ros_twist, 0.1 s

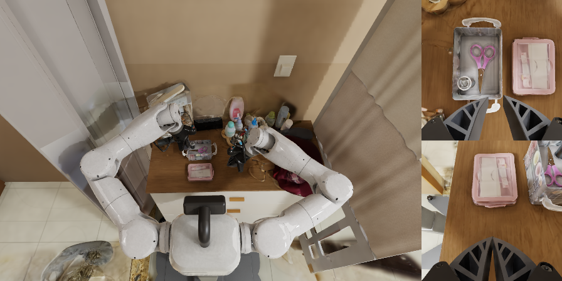R 369 -113 85, -2 50 -86, 100 4 0, 0. L 452 94 123, 2 -26 -97, -100 -6 0, 28. Camera -160 -17 1104, 55 0 -83, 0 -100 0

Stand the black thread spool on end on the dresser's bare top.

right_twist: {linear: {x: 0.000, y: 0.000, z: 0.000}, angular: {x: 0.00, y: 0.00, z: 0.00}}
right_gripper: {position: 0.000}
left_twist: {linear: {x: 0.050, y: -0.003, z: 0.004}, angular: {x: 0.06, y: 0.03, z: 0.01}}
left_gripper: {position: 0.028}
